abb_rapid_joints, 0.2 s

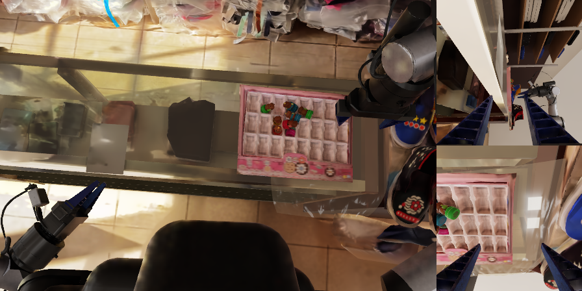R joints -83 -78 67 -84 -102 96 -59, 374 -342 87, -9 1 -100, -5 -100 0, 93. L joints 40 37 8 -100 156 62 130, 223 270 16, 79 -61 1, -1 0 100, 50. Camera 155 -24 875, 20 1 -98, 3 -100 0
T_ROB_R: MoveAbsJ [-83.1,-77.6,66.6,-84.1,-101.8,96.1,-59.2], vmax, fine, tool0;
T_ROB_R: g_MoveTo 92.6;
T_ROB_L: MoveAbsJ [40.2,36.5,7.5,-99.7,155.8,62.5,129.8], vmax, fine, tool0;
T_ROB_L: g_MoveTo 49.5;

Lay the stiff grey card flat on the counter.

T_ROB_R: MoveAbsJ [-87.0,-78.8,70.4,-84.2,-104.0,95.4,-59.4], vmax, fine, tool0;
T_ROB_R: g_MoveTo 103.1;
T_ROB_L: MoveAbsJ [43.8,37.3,9.6,-102.4,156.9,63.3,129.2], vmax, fine, tool0;
T_ROB_L: g_MoveTo 89.7;
